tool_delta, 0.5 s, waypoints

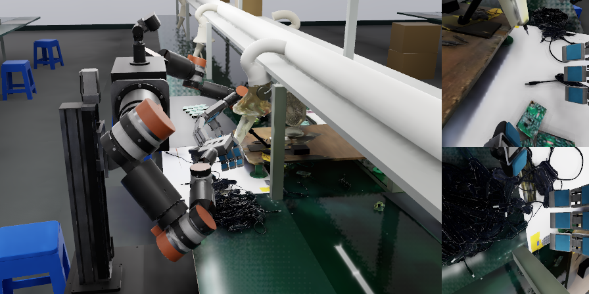R -6 724 1700, 29 96 3, -68 23 -69, 53, tips -101 -59 140, -108 -125 141, -84 -144 139, -57 -160 136. L -18 760 2177, 55 74 -38, -45 -11 -88, 88, tips -102 52 143, -126 158 144, -97 172 143, -65 182 139. Camera 838, 0 34 94, 100 0 0

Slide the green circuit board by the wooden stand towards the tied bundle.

R500500500500500500501t501500500i500501500m500500500r500501500 L496473486513500488516t500497501i493510499m494511499r494511500
